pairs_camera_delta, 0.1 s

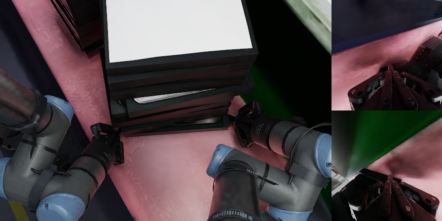R 185 19 842, -43 -23 87, -16 97 18, 0. L -129 52 828, 23 -46 86, -45 -83 -32, 0. Camera 831, 0 -32 -95

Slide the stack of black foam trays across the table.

R: position x=+2 y=+3 z=-4 rotation rx=+0.4 ry=-0.9 rz=-2.0 | L: position x=+8 y=+14 z=-8 rotation rx=-3.1 ry=+0.4 rz=-1.1 grip=+1
